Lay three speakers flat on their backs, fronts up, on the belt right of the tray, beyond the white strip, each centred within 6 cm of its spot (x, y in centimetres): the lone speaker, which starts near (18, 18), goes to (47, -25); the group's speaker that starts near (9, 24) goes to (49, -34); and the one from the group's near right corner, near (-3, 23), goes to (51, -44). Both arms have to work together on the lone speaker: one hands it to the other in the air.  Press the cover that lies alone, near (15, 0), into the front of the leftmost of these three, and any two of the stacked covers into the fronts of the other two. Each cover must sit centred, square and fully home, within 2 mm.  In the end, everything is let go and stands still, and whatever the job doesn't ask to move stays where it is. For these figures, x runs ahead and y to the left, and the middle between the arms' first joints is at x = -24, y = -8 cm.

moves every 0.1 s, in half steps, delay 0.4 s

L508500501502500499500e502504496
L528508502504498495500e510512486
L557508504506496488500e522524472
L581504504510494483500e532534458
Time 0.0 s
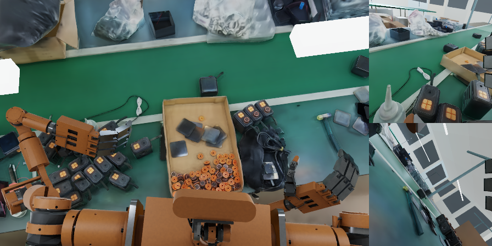C567 R627800335506535594400499506114e619799246 L412799365502564577587461530121e378781299

L602496502514490475500e541540444
L615486497515486470500e548544429
L619470495515482465500e554542420
L617452489514478461500e561538413
L603434486512474458500e564532406
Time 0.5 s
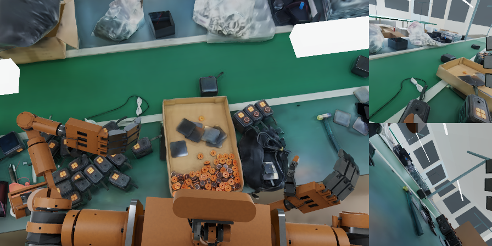C567 R627800335506535594400499506114e619799246 L425798367505556583581449530121e383786293

L586420483509472454500e564524404
L565414484506470452500e563514402
L540414487501468456500e561506406
L519416489497468458500e560498409
L500424490495468462500e555492418
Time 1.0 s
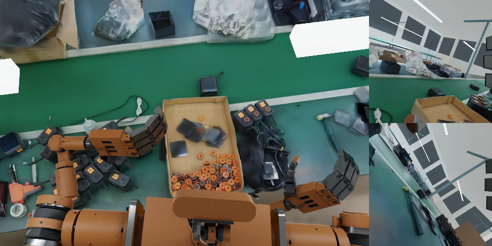C567 R627800335506535594400499506114e619799246 L454783366504540592550420532121e398796272

L488440494491472467500e548488429
L484456494492478474500e539488444
L483472497493482480500e527488459
L490486497495490489500e516492474
Le506498491
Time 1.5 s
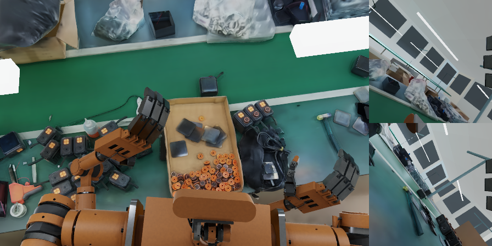C567 R627800335506535594400499506114e619799246 L460760364492538592506408539121e413797250

L504504499
L504506499
L504506499
L504506499
L503504498
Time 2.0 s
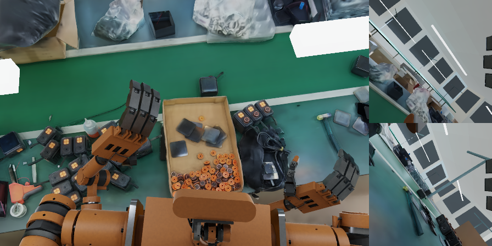C567 R627800335506535594400499506114e619799246 L457753363487542590490410541121e420794241

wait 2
L498510504494496495500e509496491
L489538512480486482500e533486467
L479578519460476467500e561470440
L474620516443466457500e581454421
L479656498432462455500e592436416
L493672476429464457500e594428425
L506670457432468462500e584426439
L517640451445476470500e567436456
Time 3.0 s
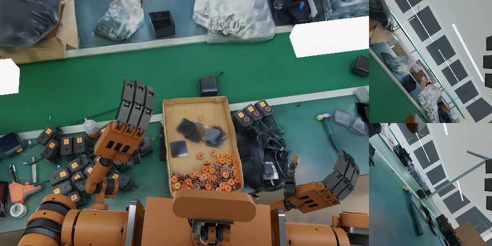C567 R627800335506535594400499506114e619799246 L454765366485562577469423556121e428790233

L514584464466486483500e540460477
L506530484485496493500e516484491
L502504496
hold
hold
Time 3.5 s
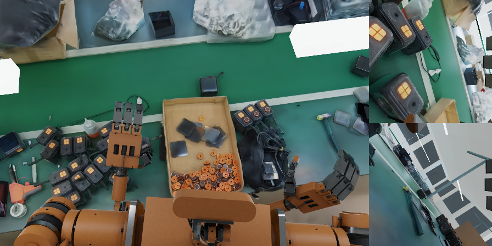C567 R627800335506535594400499506114e619799246 L454805358496596527434477571121e448774217

hold
L499508498493500500484
L499516496486500500484
L498524494478500503486
L500526493475500503481
L499526491475500503500
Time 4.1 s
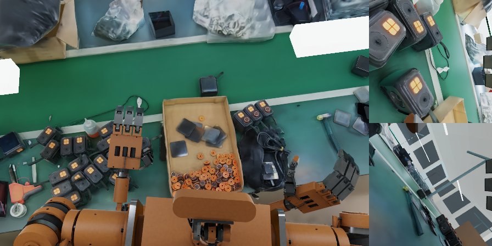C567 R627800335506535594400499506114e619799246 L455807357498597522433482572111e450772215

L498524494480502502491
L499526496484502501492
L498520497488500501500
L500518500
L500520500
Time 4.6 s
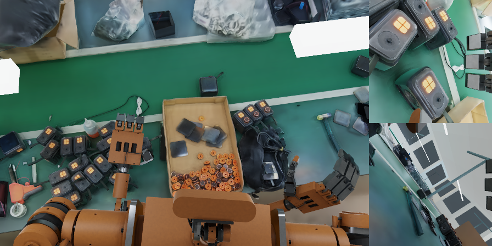C567 R627800335506535594400499506114e619799246 L455814355497600502433496574082e449772215

L500514500
L500514500
L500516500
L498516501
L498516501500500500496
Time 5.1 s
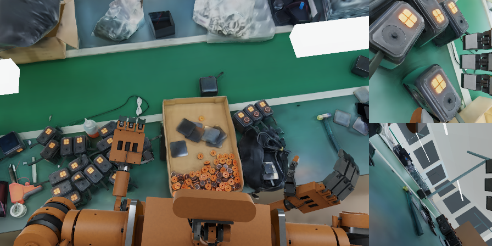C567 R627800335506535594400499506114e619799246 L455819355496600496434501575078e447774216

L500514500
L500508500
L500502500500500500486
L500500500500500500487
L498500501500500500489
